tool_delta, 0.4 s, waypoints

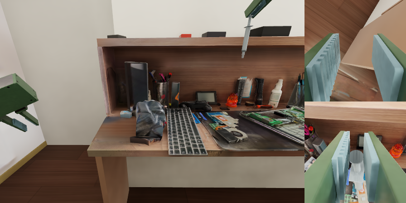R 303 -125 465, -12 56 82, 99 6 11, 12. L -385 196 363, 2 83 56, 81 -34 47, 27. Camera 272, 0 33 95, 100 1 0

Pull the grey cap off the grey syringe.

R498500501499500501488 L503527501500500500499
